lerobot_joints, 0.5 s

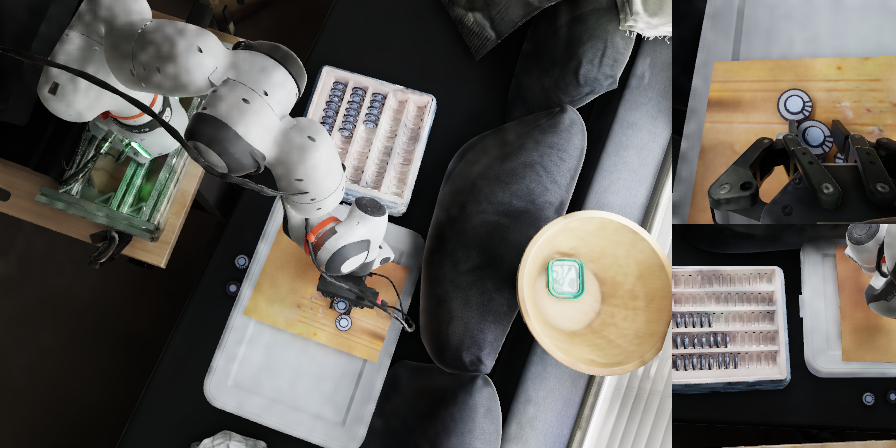R joints -4 59 -13 -106 -72 156 -32, 532 -227 -162, 2 -56 -83, -100 -1 -1, 42. Camera 553 -318 1200, -7 20 -98, 94 34 0
{"j1.pos": -3.8, "j2.pos": 58.6, "j3.pos": -13.1, "j4.pos": -105.6, "j5.pos": -71.6, "j6.pos": 156.4, "j7.pos": -32.3, "grip.pos": 48}

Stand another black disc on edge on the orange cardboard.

{"j1.pos": -41.4, "j2.pos": 48.5, "j3.pos": 16.3, "j4.pos": -119.2, "j5.pos": -44.0, "j6.pos": 159.6, "j7.pos": -81.4, "grip.pos": 2}
